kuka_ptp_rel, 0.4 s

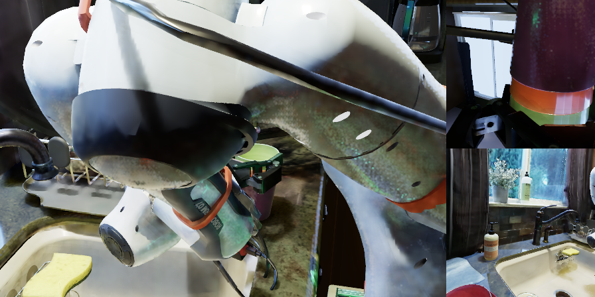R joints 57 53 -67 -151 -56 129 154, 359 245 117, 92 -39 5, 39 92 0, 77. Camera -595 68 545, 89 23 -40, 25 -97 0

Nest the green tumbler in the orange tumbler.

PTP_REL {A1 1.06, A2 3.56, A3 -1.23, A4 -1.22, A5 1.52, A6 3.87, A7 -0.61}
GRIP(36.6)
